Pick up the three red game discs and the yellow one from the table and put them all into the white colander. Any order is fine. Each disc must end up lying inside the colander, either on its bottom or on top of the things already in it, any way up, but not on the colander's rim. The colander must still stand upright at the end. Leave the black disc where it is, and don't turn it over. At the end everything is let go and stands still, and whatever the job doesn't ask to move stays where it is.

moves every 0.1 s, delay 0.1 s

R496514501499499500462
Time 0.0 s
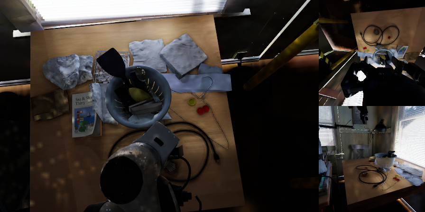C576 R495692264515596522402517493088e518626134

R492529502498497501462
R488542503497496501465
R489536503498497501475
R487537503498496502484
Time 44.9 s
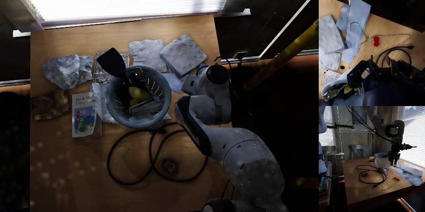C576 R537782316497600498539499408050e543650220

R514536510502498498500
R510531512502498498500
R509527514503498498500
R508525515503498497500
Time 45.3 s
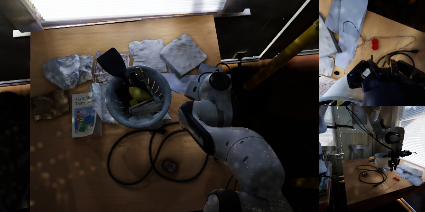C576 R540793315496600497540499408050e546655223

R507524514503498497500
R507522514502499497500
R506519513502499497500
R506517513502499497500
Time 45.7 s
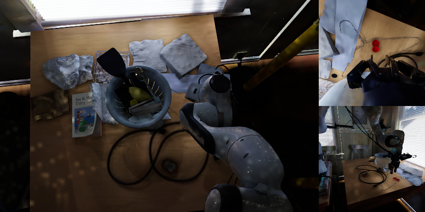C576 R540798315496600497540499408050e547659225

R506515513503499496500
R506515513503498496500
R506515513502499496500
R506512512502499497500
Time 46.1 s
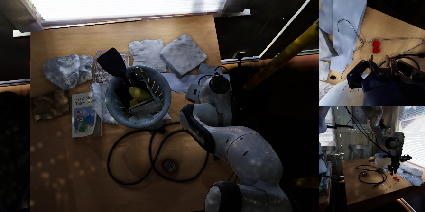C576 R540802315496600497541499409050e548661226

R506510513502499497500
R506508512502499496500
R506507512502499496500
R505506511502499496500
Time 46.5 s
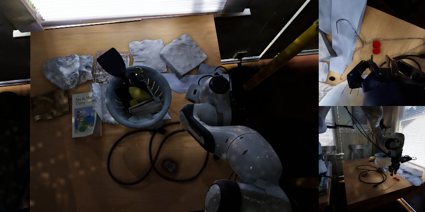C576 R540803316496600497540499409050e548662227

R505506511502499496500
R504505510502500497500
R502504507
R501503504
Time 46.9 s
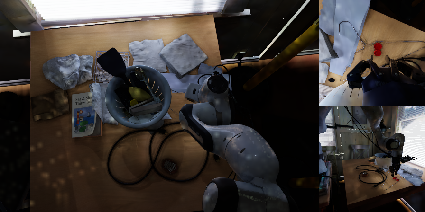C576 R542804318498600499542500409050e547663228

hold
hold
hold
R500498499
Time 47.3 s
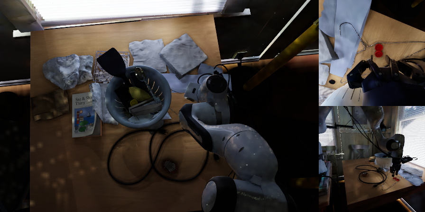C576 R542805319499600499541500409050e547664229

R500498498
R500498498
R500498498
R500498498
R500498498
R500498498
R500498498
R500498498
R500498498
R500498498
R500499498
R500499498
R500504498
R500508497
R500512498
R500511499
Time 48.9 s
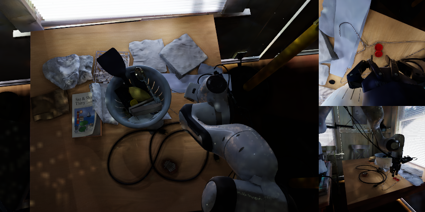C576 R542805318499600499541500409050e547664229

R500513500
R500515502
R500515503
R499515503
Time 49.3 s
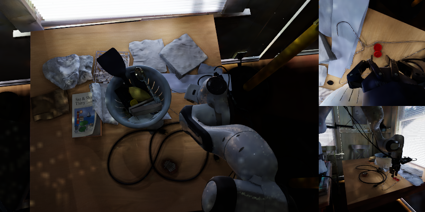C576 R542806317499600499541500409050e547664229

R499514504
R499513504
R499512505
R500512505
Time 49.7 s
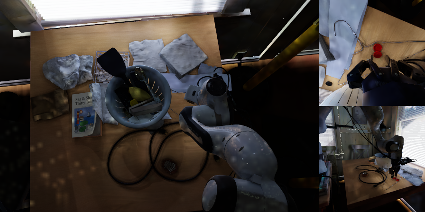C576 R542808317499600499541500409050e547665229

R500512505
R500511506
R500510506
R499510506
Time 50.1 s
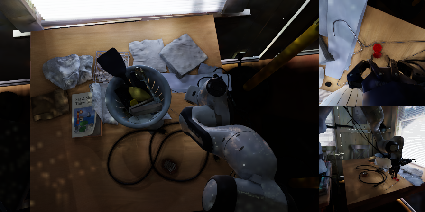C576 R542808317499600499541500409050e547666230

R499509506
R499509506
R500509506
R500507506
R500504505
R500501503
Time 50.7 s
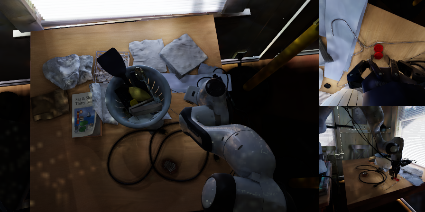C576 R542811318499600499541500409050e547668231

hold
R501498500
R501498499
R501498498
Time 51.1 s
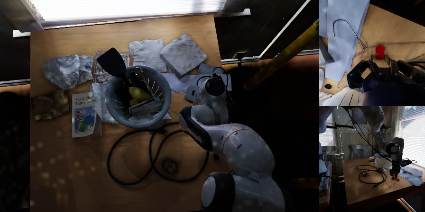C576 R542811319499600500541500409050e547668231

R500499498
R500499498
R500499498
R500499498
R500499498
R500499498
R500499498
R500499498
R500499498
R500499498
R500499498
R500499498
R500499498500500500460
R500499498500500500460
R500499498500500500460
R500499498500500500463
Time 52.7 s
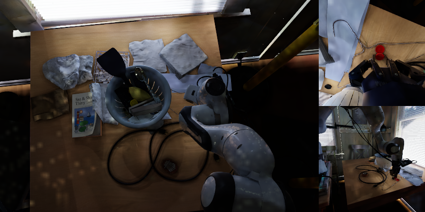C576 R542811319499600500541500409034e547668231

R500499498500500500469
R500499498500500500469
R500499498500500500469
hold
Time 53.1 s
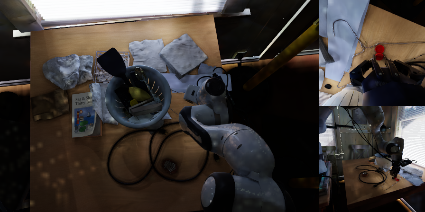C576 R542811318499600499541500409032e547668231

hold
hold
hold
R499476501
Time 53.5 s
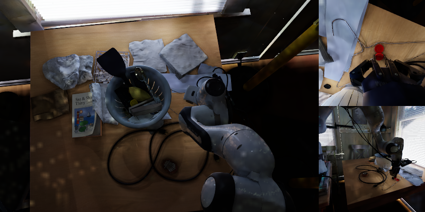C576 R542811318499600499541500409032e547667230

R497453501
R491432500500499501490
R484420498
R472419495499498502490
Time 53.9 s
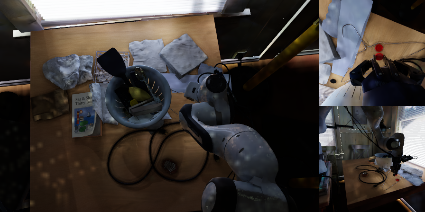C576 R542797320501600501542500409032e545659226

R464423494499498502490
R453432494498497503490
R446439495498498503490
R446453497499498503490
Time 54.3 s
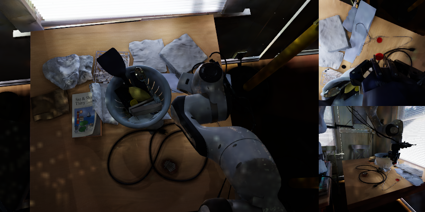C576 R533776320501600500544500410032e541648219

R447465500499499503490
R449473501499500503490
R461483501499500503490
R460487503499500503490
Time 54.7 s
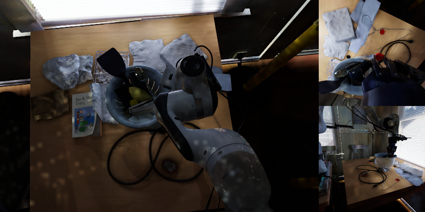C576 R519765319502600500545499411032e535643216

R457488504499500504490
R450488506499500504490
R458489507499500504490
R456491508499500504490
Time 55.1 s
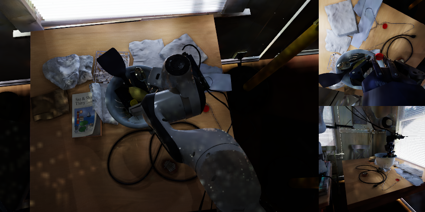C576 R508763319502600500546499411032e531642216

R453493510499500504490
R448496511499500504490
R455497511499500504490
R454503512499500504490
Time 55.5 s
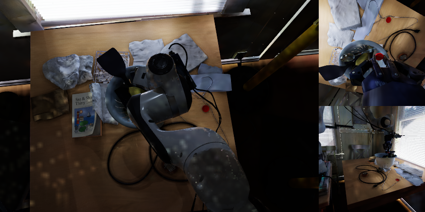C576 R497761319502600501547499412032e527642217

R453509513499500504490
R448514515498500504490
R457514515498500503490
R459519516499500503490
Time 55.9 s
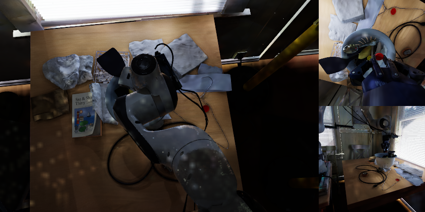C576 R485762319501600500547500412032e524644219

R460524517
R460527518499499502490
R465525518
R470526518
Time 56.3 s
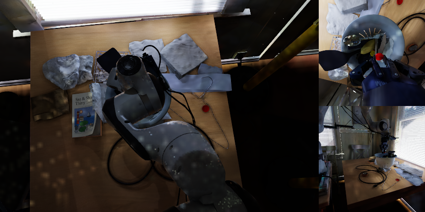C576 R475767319501600499548499412032e521648223

R477526517
R481525517
R483524517
R484521516
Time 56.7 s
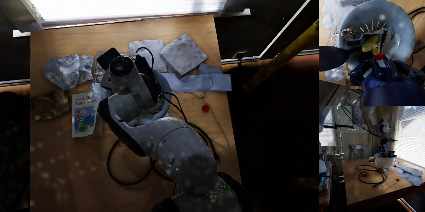C576 R470773320501600498548498413032e518652227

R485518516502500502490
R485516516502500502490
R486515516502500502490
R486515515502500503490
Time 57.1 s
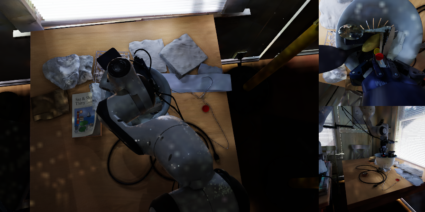C576 R468777320501600498549497413032e517655229

R486516515502500503490
R487514515502500502490
R489511515
R489508514
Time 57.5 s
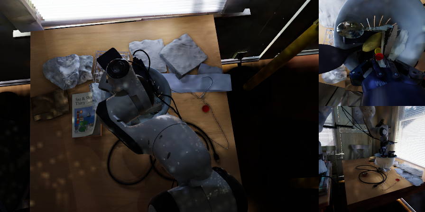C576 R467779320501600498549498413032e517656230

R490507514
R491507514
R491507514
R492507512
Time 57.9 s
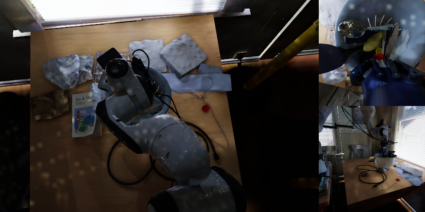C576 R466779321501600499549498413032e516657230

R494506508
R497503505
R499500502
R501498500
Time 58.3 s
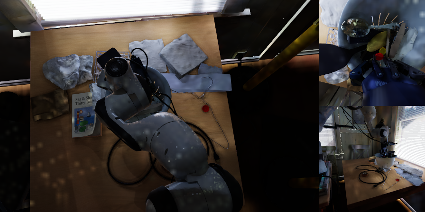C576 R464781324499600499548500412032e516660232

R501497499
R501498498
R501498498
R501498498
R501498498
R501498498
R501498498
R501498498
R501498498
R501498498
R501498497
R501499497
R501499497
